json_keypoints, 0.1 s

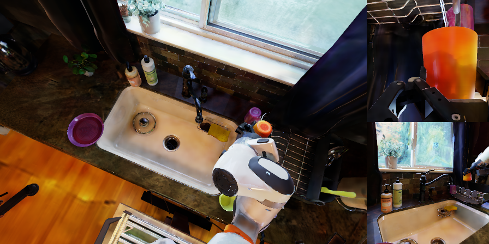R 603 -141 269, 73 -30 -62, 29 95 -12, 65. Camera 306 55 912, 31 13 -94, 41 -91 1
{"arm": {"points": [515.6, -105.0, 342.7, 590.6, -181.5, 273.9, 615.3, -100.8, 263.6]}}

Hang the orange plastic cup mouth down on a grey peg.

{"arm": {"points": [529.3, -87.2, 325.5, 613.1, -145.3, 258.3, 629.0, -103.4, 256.9]}}
